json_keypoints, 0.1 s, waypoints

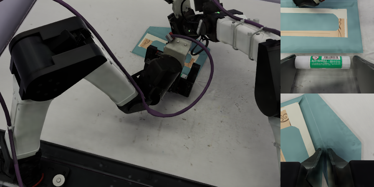R 512 40 21, 43 61 -66, 83 -56 3, 4. L 381 16 19, 90 -22 -38, -23 -97 1, 90. Camera -120 -10 702, 50 13 -86, 26 -97 0
{"right": {"points": [459.8, -33.9, 100.4, 501.3, 46.5, 20.6, 521.7, 32.9, 21.3]}, "left": {"points": [273.1, 42.4, 64.1, 368.4, -37.4, 19.4, 393.9, 69.9, 18.3]}}

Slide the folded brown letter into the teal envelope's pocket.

{"right": {"points": [464.8, -1.8, 107.1, 504.8, 84.1, 32.5, 525.9, 71.2, 33.1]}, "left": {"points": [273.5, 45.1, 61.5, 367.5, -34.3, 13.6, 393.0, 73.1, 12.9]}}
